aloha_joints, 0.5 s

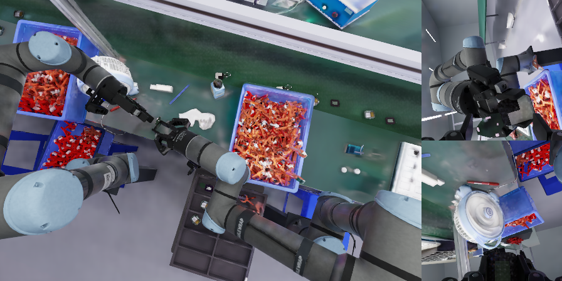R joints -6 -103 -111 5 82 195, 241 209 329, 22 85 -48, -92 34 18, 36. L joints -65 -80 -115 -154 47 271, 253 243 358, -36 -92 -14, 19 7 -98, 68. Camera 149 1 1008, 15 4 -99, 29 -96 0
[-1.136, -1.398, -2.008, -2.687, 0.816, 4.726, 0.77, -0.105, -1.805, -1.932, 0.096, 1.435, 3.407, 0.41]

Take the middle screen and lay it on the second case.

[-1.131, -1.400, -2.005, -2.687, 0.819, 4.727, 0.78, -0.082, -1.834, -1.913, 0.016, 1.439, 3.403, 0.00]
